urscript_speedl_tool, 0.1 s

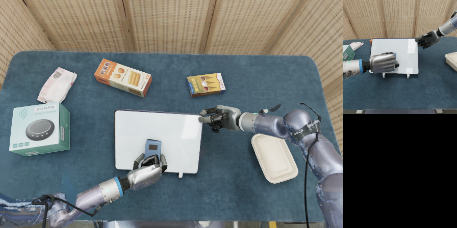R 111 696 260, -99 -9 11, 0 77 63, 5, tips -20 100 105, -40 110 134, -45 75 99, -54 73 77, -71 74 70. L -53 765 144, 3 67 74, 100 2 -6, 54, tips -1 92 121, 13 139 150, 23 79 88, 35 78 70, 53 83 64. Camera 847, 2 93 37, 100 -2 0

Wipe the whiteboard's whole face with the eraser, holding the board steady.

speedl(in_tool([0.000, 0.000, 0.000, 0.00, 0.00, 0.00]), a=5) # right
rq_move(255) # right
set_thumb([0.000, 0.000, 0.000]) # right
set_index([0.000, 0.000, 0.000]) # right
set_middle([0.000, 0.000, 0.000]) # right
set_ring([0.000, 0.000, 0.000]) # right
set_little([0.000, 0.000, 0.000]) # right
speedl(in_tool([-0.006, -0.004, -0.001, 0.00, 0.00, 0.00]), a=5) # left
rq_move(141) # left
set_thumb([0.000, 0.000, 0.000]) # left
set_index([0.000, 0.000, 0.000]) # left
set_middle([0.000, 0.000, 0.000]) # left
set_ring([0.000, 0.000, 0.000]) # left
set_little([0.000, 0.000, 0.000]) # left
